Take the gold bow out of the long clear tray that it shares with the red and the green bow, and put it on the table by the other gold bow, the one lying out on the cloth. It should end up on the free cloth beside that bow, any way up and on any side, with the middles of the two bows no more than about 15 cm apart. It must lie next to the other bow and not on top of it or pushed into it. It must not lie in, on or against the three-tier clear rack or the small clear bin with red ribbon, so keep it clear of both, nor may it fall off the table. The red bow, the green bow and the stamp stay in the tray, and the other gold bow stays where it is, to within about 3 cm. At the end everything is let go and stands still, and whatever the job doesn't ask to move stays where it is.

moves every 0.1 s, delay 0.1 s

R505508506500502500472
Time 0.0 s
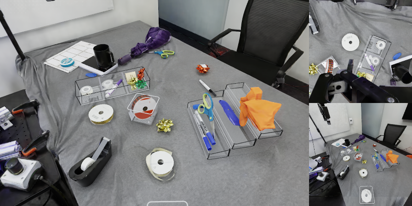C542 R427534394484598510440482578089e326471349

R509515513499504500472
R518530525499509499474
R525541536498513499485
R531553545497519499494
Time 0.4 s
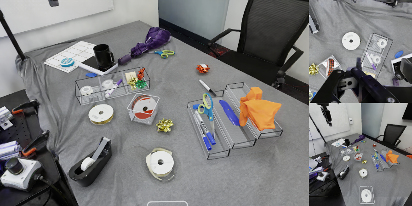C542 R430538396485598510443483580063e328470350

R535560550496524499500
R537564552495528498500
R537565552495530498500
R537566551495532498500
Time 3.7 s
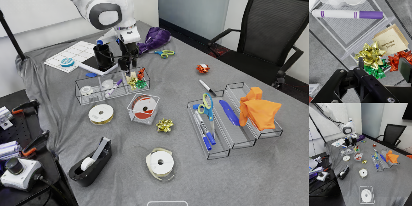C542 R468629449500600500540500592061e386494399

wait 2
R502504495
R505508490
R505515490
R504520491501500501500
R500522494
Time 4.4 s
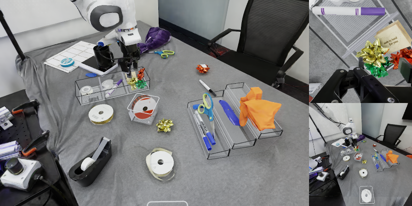C542 R469631447500600500542500591061e387494399

R498521498
R496519500
R495516501
R495514500
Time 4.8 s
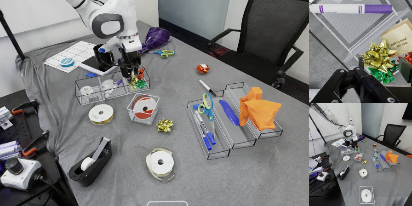C542 R469637446500600500542500591061e389497400

R496513500
R497511499
R497510499
R498507500
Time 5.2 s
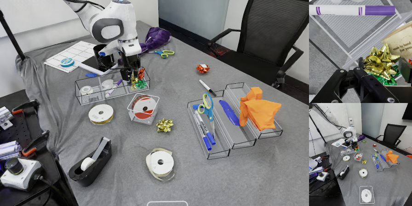C542 R468641446500600500542500591061e390499401

R498504500
R498502500
hold
hold
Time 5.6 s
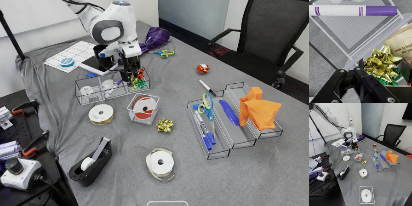C542 R468642446500600500542500591061e391499401

R499500500501498500460
R499500500501498500460
R499500499500499500460
R499501499500499500460
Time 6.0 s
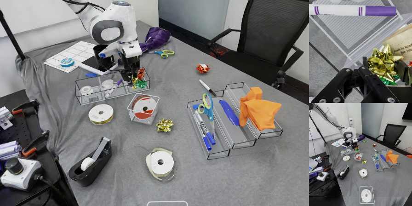C542 R468641446500600501541500591046e391499401

R499501498500500500460
R499501498500500500460
R499501498499500500460
R499501498
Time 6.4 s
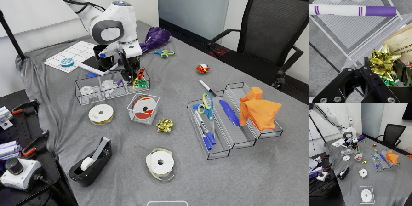C542 R468641446500600501540499591044e391499401

R499501498
R499501498
R499501498
R499493498
R499485498
R499468498
R498452498
R496432492
R494418485
R492417466499505501490
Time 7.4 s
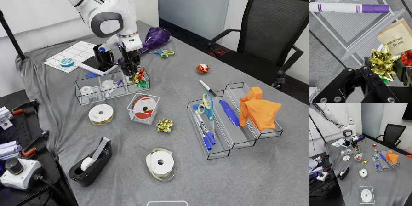C542 R470632446501600502541498591043e387495398

R491421448498510501490
R490438430498519502490
R490453420498527502490
R492468415499535502490
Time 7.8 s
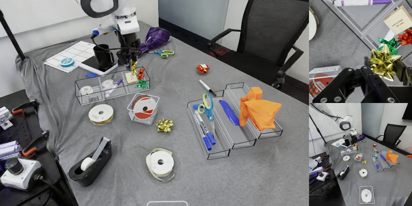C542 R471612433501600502550498587043e379484390

R495478414499539502490
R498485416499542502490
R501488418500544502490
R505491421500544502490
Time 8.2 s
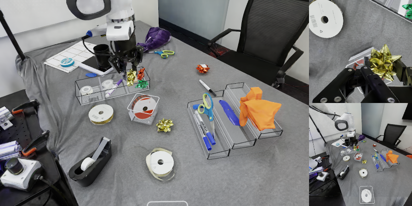C542 R472608403501600500582499558043e374479380

R508493423501544501490
R511500425501542501490
R514506428501540501490
R516524438501533501490
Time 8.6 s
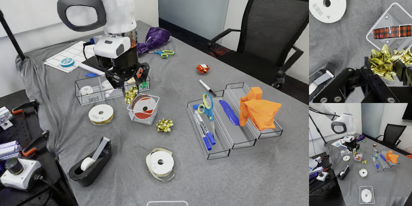C542 R475608382500600500597500525043e375478376

R519540447500527500490
R520555464499517500490
R520563478498510500490
R519561491499505501490
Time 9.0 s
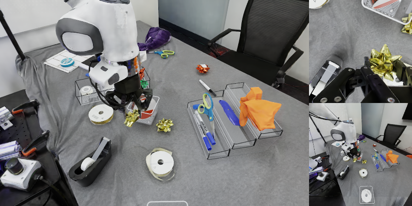C542 R477621364500600501600500498043e383483376

R518557500
R517547503
R516538504
R515528505
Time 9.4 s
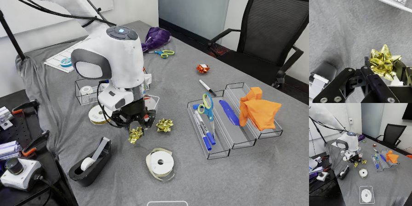C542 R478637363499600499600501497043e393492379

R514520505
R513511505
R512504505
R512500505
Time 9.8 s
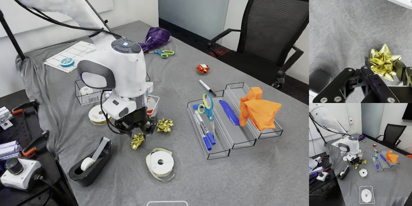C542 R478642363499600499600501497043e397496379

R511500505
R509500504
R505500503
R502500502
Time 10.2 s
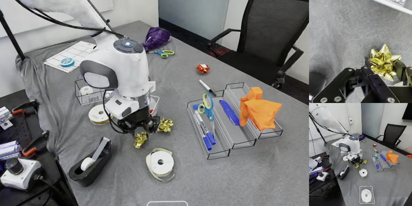C542 R481642364500600500600500497043e398496379

hold
R498500501
R497500501
R497500501
R497500501
R497500501
R497500500
R497500500
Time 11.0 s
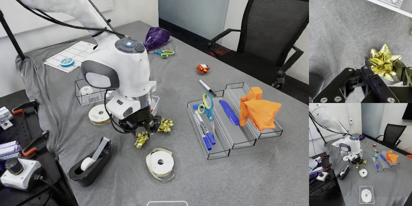C542 R482642364500600500600500497043e398496379

R498500500
R498500500
R498500500500500500534
R498500500500500500534
